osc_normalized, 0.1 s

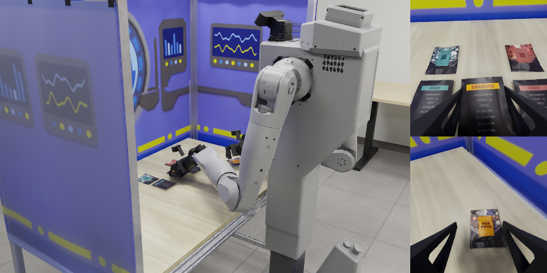R 442 -247 52, 65 -41 -64, -54 -84 0, 89. L 588 62 29, 76 0 -65, 1 -100 1, 76. Camera -612 1464 884, 55 -76 -34, -81 -59 0

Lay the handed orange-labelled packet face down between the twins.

[-0.007, -0.011, -0.024, -0.008, -0.005, 0.021, -1.00, 0.000, -0.006, -0.021, 0.003, -0.005, -0.007, -0.55]
